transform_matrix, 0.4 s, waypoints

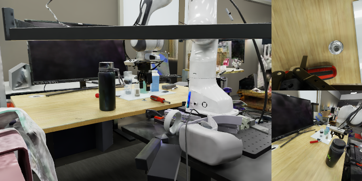R 382 11 66, -2 -1 -100, 97 -24 -1, 87. Camera -585 776 286, 80 -58 -18, -59 -81 0
matrix: 0.241 0.970 -0.015 0.382 0.971 -0.241 -0.005 0.011 -0.009 -0.013 -1.000 0.066; gripper: 0.087

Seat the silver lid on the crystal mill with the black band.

matrix: 0.231 0.973 0.005 0.386 0.973 -0.231 0.000 0.013 0.001 0.005 -1.000 0.063
